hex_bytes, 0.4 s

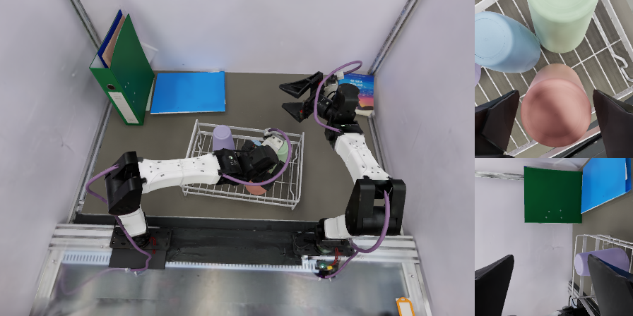R 148 673 582, -66 14 73, 20 98 -1, 86. L 73 824 395, 41 72 56, 80 2 -60, 86. Camera 970, 0 88 47, 100 0 0

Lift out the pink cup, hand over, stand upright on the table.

8008008008008008000008037FC801800800800000
